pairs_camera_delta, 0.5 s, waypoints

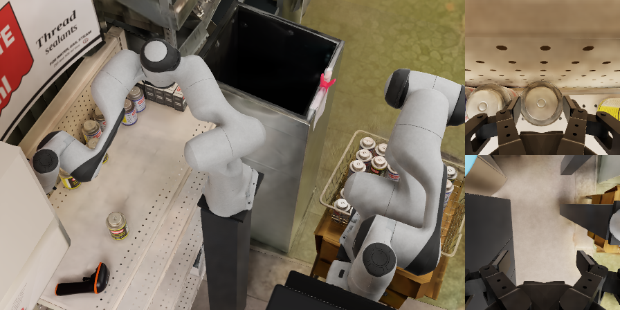R 306 396 1485, 0 55 84, 39 -77 50, 85. L -646 141 1901, -37 38 85, 38 -77 51, 53. Camera 1762, 0 -56 -83

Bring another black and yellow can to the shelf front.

L: position x=-3 y=+4 z=+6 rotation rx=-0.1 ry=+0.0 rz=+0.0
